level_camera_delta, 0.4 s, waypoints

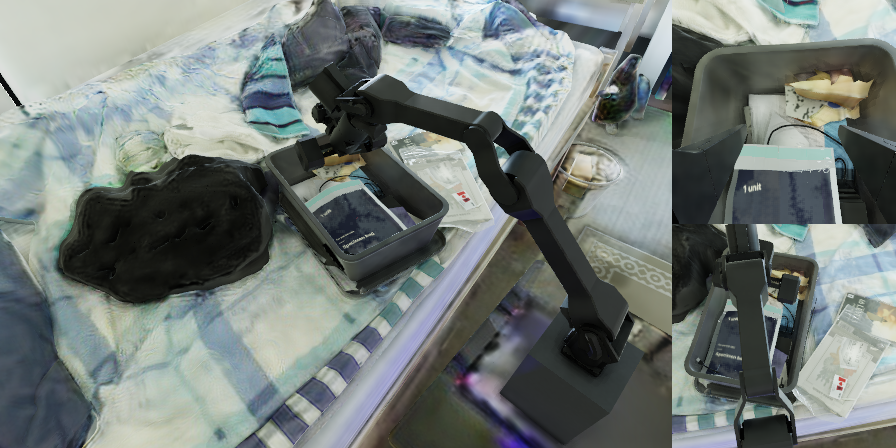R -30 597 700, -31 84 44, 87 7 48, 86. Camera 760, -3 76 65, 100 4 0

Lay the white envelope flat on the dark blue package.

R490553503495500494501
